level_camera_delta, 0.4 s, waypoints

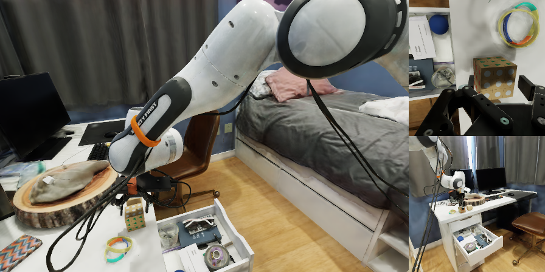R -238 473 494, -21 98 -8, -92 -22 -33, 73. Camera 524, -1 39 92, 100 2 0

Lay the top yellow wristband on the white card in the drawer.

R504489500500500500503
